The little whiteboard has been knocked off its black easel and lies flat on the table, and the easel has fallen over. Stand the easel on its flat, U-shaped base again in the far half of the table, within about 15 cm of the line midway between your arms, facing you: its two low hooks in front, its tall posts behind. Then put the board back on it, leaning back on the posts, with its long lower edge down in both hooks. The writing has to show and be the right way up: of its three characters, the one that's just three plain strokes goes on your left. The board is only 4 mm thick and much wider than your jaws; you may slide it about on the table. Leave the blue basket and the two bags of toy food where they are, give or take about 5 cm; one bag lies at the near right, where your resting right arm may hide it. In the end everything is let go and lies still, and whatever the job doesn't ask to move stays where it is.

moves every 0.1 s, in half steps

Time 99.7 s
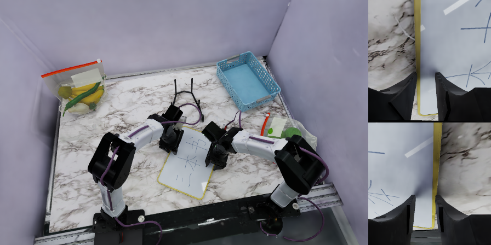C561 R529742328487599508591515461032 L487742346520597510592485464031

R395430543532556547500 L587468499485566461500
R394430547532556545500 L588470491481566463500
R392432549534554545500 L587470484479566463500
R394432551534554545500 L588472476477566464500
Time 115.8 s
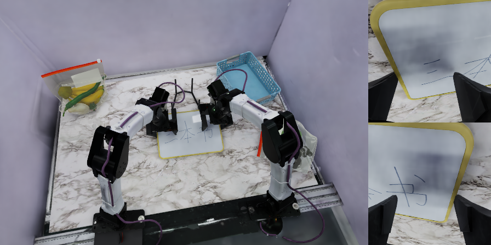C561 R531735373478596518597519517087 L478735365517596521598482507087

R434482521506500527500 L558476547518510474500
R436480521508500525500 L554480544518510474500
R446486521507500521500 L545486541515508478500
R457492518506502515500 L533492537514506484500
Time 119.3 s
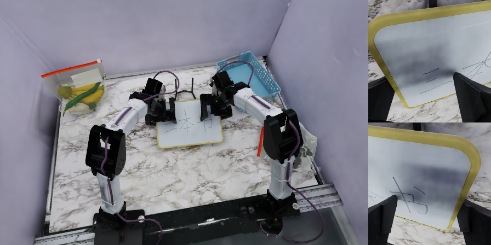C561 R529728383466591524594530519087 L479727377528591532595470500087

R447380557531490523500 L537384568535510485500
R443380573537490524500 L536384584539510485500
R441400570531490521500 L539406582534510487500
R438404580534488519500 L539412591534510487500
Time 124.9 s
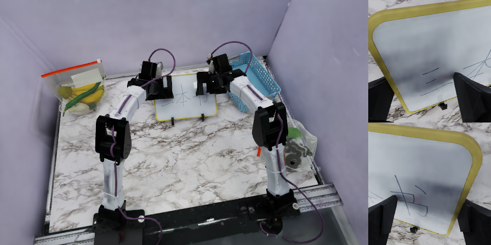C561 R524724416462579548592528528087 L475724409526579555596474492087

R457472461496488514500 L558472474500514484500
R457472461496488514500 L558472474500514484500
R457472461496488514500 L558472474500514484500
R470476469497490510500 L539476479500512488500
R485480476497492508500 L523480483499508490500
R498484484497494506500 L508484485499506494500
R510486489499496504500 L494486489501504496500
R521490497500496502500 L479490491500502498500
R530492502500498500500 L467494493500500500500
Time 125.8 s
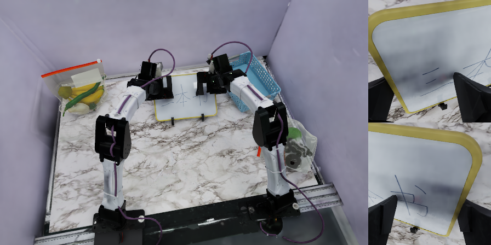C561 R524724416460578548591529528087 L475725409528579555596472491087

R546488501 L451488489
R561486501 L440484485
R566478493 L436474481
R572470488501502494500 L432460482503498505500
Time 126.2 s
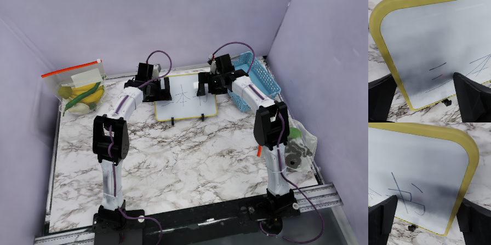C561 R526725415457578545590532530086 L472726407530579553595471490086

R570444478503504492500 L443438474505496505500
R565420471505504493500 L455420461505498505500
R558400452505504493500 L470400445503498505500
R555392439501506492500 L475388434
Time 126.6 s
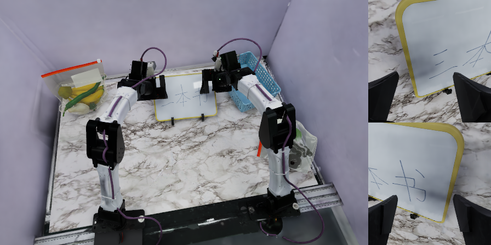C561 R528715412456576548589532532086 L469716404530577556595471490086

R552426447497506490500 L478416444
R548462461496506489500 L478452456495498505500
R544496474492506489500 L476486470493496505500
R545512480490506486500 L477502476491498507500
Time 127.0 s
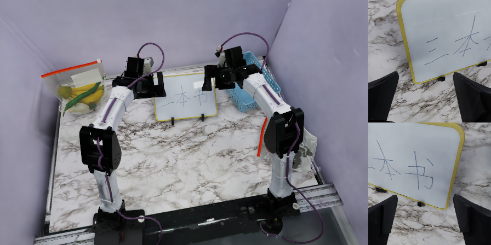C561 R530706409455574550589532533086 L468708400530577557595471489086

R543512480492506487500 L478498483495498505500
R541510484492506489500 L478498485495496505500
R538506487496506489500 L482496487497498506500
R535500493497506492500 L485494490
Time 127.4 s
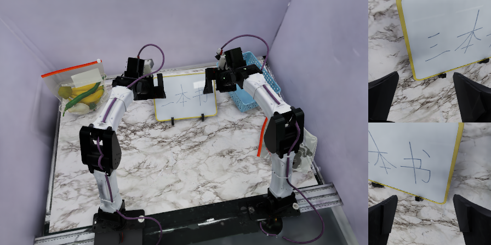C561 R532709406457578546590531531086 L467709399529579555595472490086

R526494500501506494500 L487490494
R516488502 L490490499
R504490503 L492492501
R498496502 L493498503
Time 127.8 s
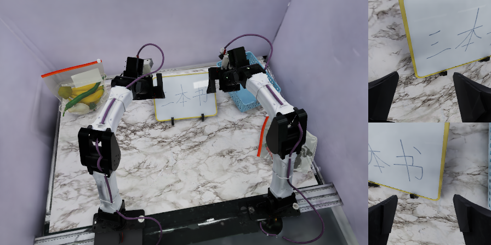C561 R535707406460578548591529529086 L467707398528579555596473490086

R496500501 L495504503
R496502501 L496504501
R496504501 L498504502
R496502501 L500504502
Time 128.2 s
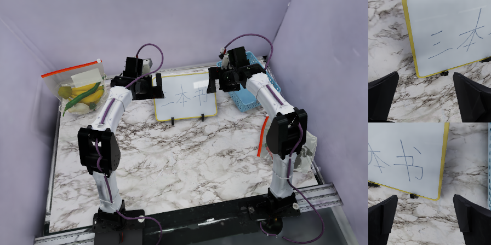C561 R535707406460578548591529529086 L466707398527579555596474490086

R496502501
R496502501
R496502501
R496502501
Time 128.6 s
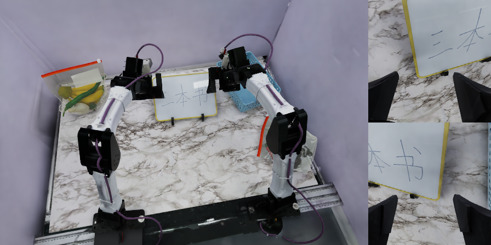C561 R535707406460578548591529529086 L466707398527579555596474490086

R496502501
R498502502
R498502502
hold
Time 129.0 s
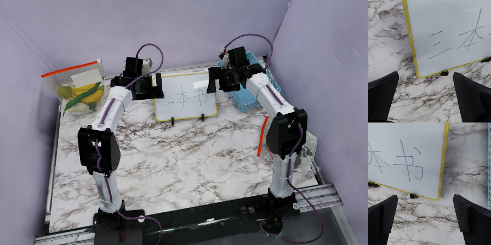C561 R535707406460578548591529529086 L466707398527579555596474490086

hold
hold
hold
hold
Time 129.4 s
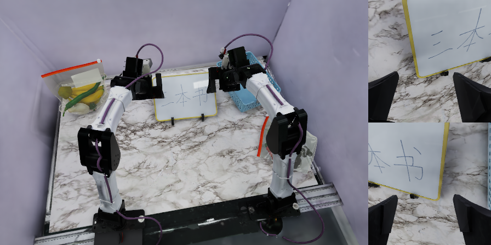C561 R535707407460578548591529529086 L466707398527579555596474490086

done
